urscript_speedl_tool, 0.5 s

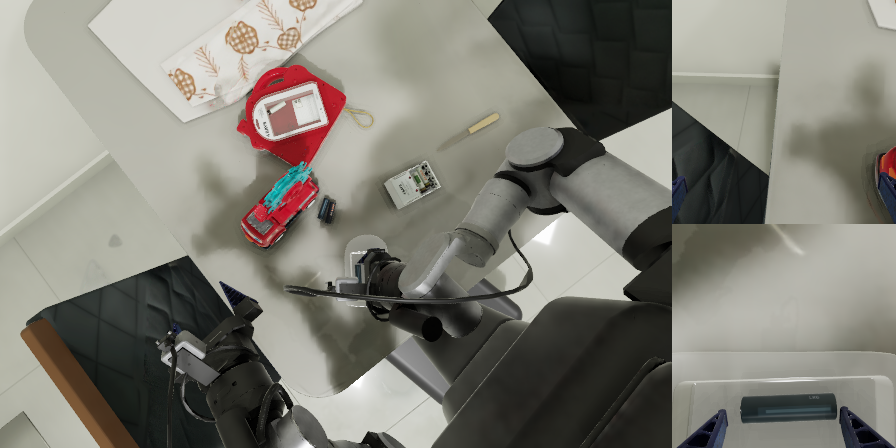R 58 820 -82, -40 91 -1, -5 -1 100, 61. L -231 636 -114, -58 54 61, 73 2 68, 103. Camera 842, 0 100 4, 100 0 0

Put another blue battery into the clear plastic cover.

speedl(in_tool([0.053, 0.119, -0.059, -0.11, 0.06, 0.22]), a=5) # right
rq_move(106) # right
speedl(in_tool([0.000, 0.000, 0.000, 0.00, 0.00, 0.00]), a=5) # left
rq_move(0) # left
